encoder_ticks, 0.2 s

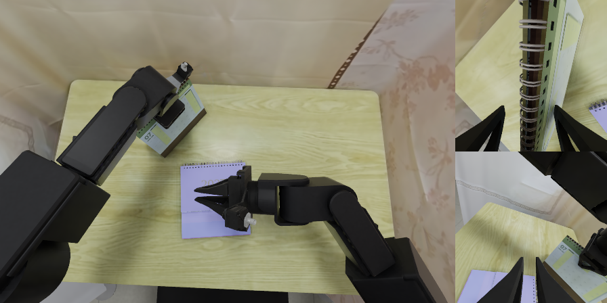R joints -45 22 41 -84 -35 58 18, 444 28 244, 5 96 -27, 94 4 33, 14. L joints 78 -8 -95 31 70 -8 -73, 661 150 136, 18 23 -96, -59 -76 -29, 56. Camera 431 -21 671, 22 0 -98, 0 -100 0
1531,2302,2514,1089,1647,2708,2254,14,2939,1959,966,2405,2846,1951,1218,56

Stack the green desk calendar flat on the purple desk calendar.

1531,2302,2514,1089,1647,2708,2254,15,2934,1967,963,2403,2842,1949,1218,14
